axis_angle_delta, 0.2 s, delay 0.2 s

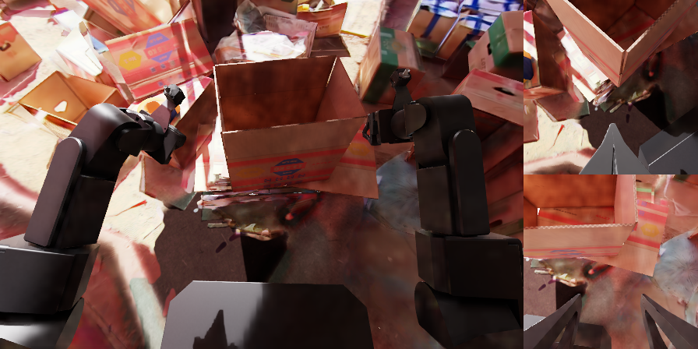R 589 -243 658, 52 8 -85, 15 -99 0, 59. L 546 214 655, 51 -26 -82, -57 -82 -9, 0. Base. Camera 218 24 1073, 51 1 -86, 2 -100 1

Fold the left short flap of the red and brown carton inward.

right position: 0.0 0.0 0.0; rotation: -0.27 0.94 -0.20 0.1; gripper: 6.0
left position: 0.0 0.0 0.0
base: 1.9 -0.2 0.0
